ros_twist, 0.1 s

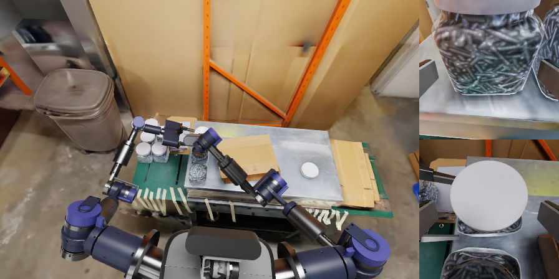R 596 112 307, 67 4 -74, 6 -100 0, 90. L 629 173 225, 7 -94 -34, -100 -8 0, 90. Camera -89 31 1360, 53 3 -85, 9 -100 2

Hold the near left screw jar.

right_twist: {linear: {x: -0.007, y: -0.003, z: -0.027}, angular: {x: 0.00, y: 0.00, z: 0.00}}
right_gripper: {position: 0.090}
left_twist: {linear: {x: -0.005, y: -0.018, z: -0.009}, angular: {x: 0.00, y: 0.00, z: 0.00}}
left_gripper: {position: 0.090}
